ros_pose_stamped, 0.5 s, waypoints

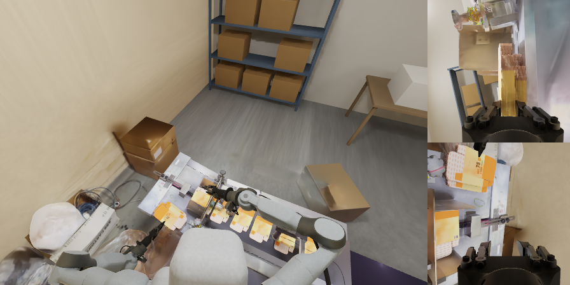R 543 37 345, 43 74 -51, 9 53 84, 49. L 423 302 90, 86 -49 -12, 1 26 -96, 25. Camera -58 -47 1362, 70 4 -71, 8 -100 1
right_pose: {position: {x: 0.5426, y: 0.0368, z: 0.3450}, orientation: {x: 0.144, y: 0.857, z: 0.463, w: 0.173}}
right_gripper: {position: 0.0488}
left_pose: {position: {x: 0.4230, y: 0.3020, z: 0.0903}, orientation: {x: -0.297, y: 0.687, z: -0.530, w: 0.399}}
left_gripper: {position: 0.0251}

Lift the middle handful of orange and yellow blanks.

right_pose: {position: {x: 0.5426, y: 0.0368, z: 0.3450}, orientation: {x: 0.144, y: 0.857, z: 0.464, w: 0.173}}
right_gripper: {position: 0.0501}
left_pose: {position: {x: 0.4254, y: 0.3005, z: 0.1053}, orientation: {x: -0.297, y: 0.686, z: -0.531, w: 0.399}}
left_gripper: {position: 0.0000}
